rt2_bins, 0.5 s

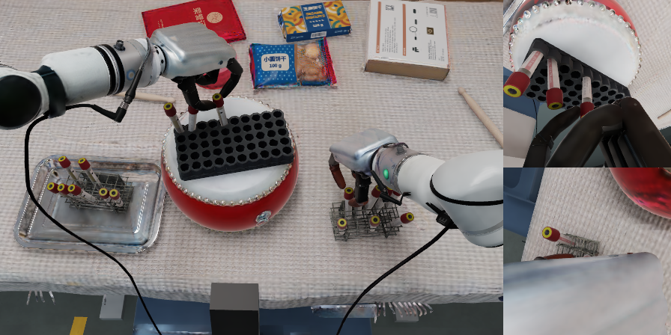R 327 -161 77, -29 20 -93, 91 35 -21, 30, tips -14 94 123, -30 119 150, -27 73 82, -42 76 72, -57 80 60. L 412 52 211, -21 -35 -91, 75 -66 8, 15, tips 7 100 117, 28 116 144, 27 80 87, 42 86 73, 58 86 61. Camera -12 -17 722, 51 3 -86, 2 -100 -2

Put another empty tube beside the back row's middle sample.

0 128 128 127 129 127 127 255 129 130 123 128 122 126 128 128 128 128 128 128 128 128 128 128 127 127 128 128 128 255 128 128 128 128 128 128 128 128 128 128 128 128 128 128 128
